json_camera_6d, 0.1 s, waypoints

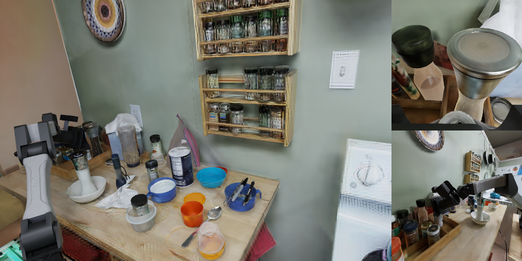R -545 84 1192, 45 11 89, 88 10 -46, 46. Camera 548, -9 -93 -36
{"arm": {"position": [-0.545, 0.084, 1.192], "rotation": [0.136, -0.989, 0.056, 0.885, 0.096, -0.456], "gripper": 0.046}}

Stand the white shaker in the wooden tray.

{"arm": {"position": [-0.545, 0.086, 1.192], "rotation": [0.141, -0.988, 0.059, 0.883, 0.099, -0.459], "gripper": 0.064}}
